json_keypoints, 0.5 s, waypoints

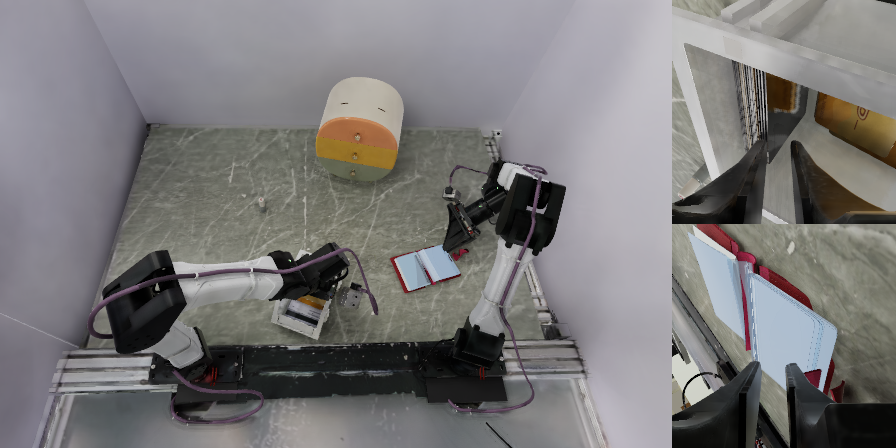R 293 -316 37, -24 75 -62, 19 -59 -79, 17. L 207 47 65, 42 -28 -86, -81 30 -49, 13. Camera -175 35 938, 51 -5 -86, -3 -100 4
{"right": {"points": [322.1, -406.2, 110.7, 289.6, -305.4, 51.4, 296.9, -327.3, 21.9]}, "left": {"points": [156.7, 80.0, 169.1, 193.7, 51.9, 57.2, 220.9, 41.8, 73.7]}}

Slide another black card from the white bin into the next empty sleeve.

{"right": {"points": [321.8, -406.3, 101.7, 289.5, -305.1, 43.0, 296.5, -326.7, 13.6]}, "left": {"points": [154.2, 81.6, 164.5, 191.8, 53.5, 52.8, 218.7, 43.5, 69.3]}}
